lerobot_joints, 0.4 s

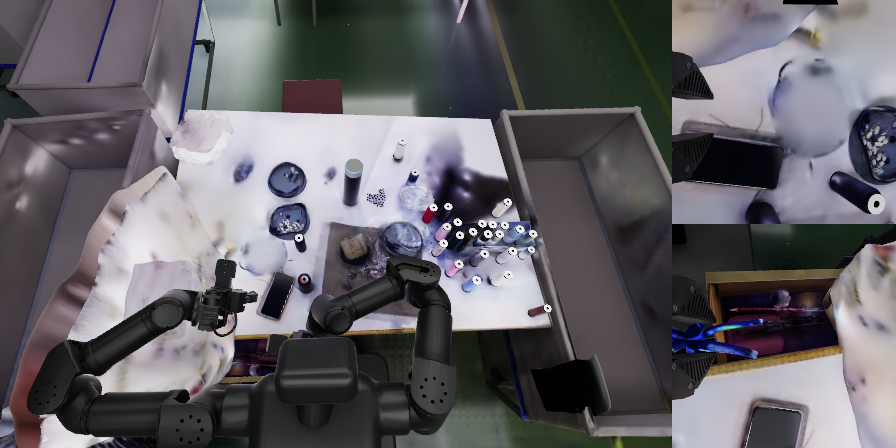R joints -70 -20 90 -134 -126 55 -66, 151 88 308, 6 38 -92, 99 -14 0, 28. L joints -110 90 -108 -145 151 40 71, 307 229 380, 30 -5 -95, -18 -98 0, 31. Camera 64 -36 1487, 39 -2 -92, -4 -100 1
{"right_j1.pos": -70.4, "right_j2.pos": -20.1, "right_j3.pos": 90.4, "right_j4.pos": -133.8, "right_j5.pos": -126.3, "right_j6.pos": 55.0, "right_j7.pos": -65.8, "right_grip.pos": 26, "left_j1.pos": -110.4, "left_j2.pos": 89.8, "left_j3.pos": -108.4, "left_j4.pos": -145.1, "left_j5.pos": 151.1, "left_j6.pos": 40.5, "left_j7.pos": 71.0, "left_grip.pos": 29}

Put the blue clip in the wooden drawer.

{"right_j1.pos": -66.5, "right_j2.pos": -10.8, "right_j3.pos": 93.7, "right_j4.pos": -123.7, "right_j5.pos": -114.4, "right_j6.pos": 59.2, "right_j7.pos": -57.4, "right_grip.pos": 0, "left_j1.pos": -110.4, "left_j2.pos": 89.8, "left_j3.pos": -108.4, "left_j4.pos": -145.1, "left_j5.pos": 151.1, "left_j6.pos": 40.5, "left_j7.pos": 71.0, "left_grip.pos": 29}
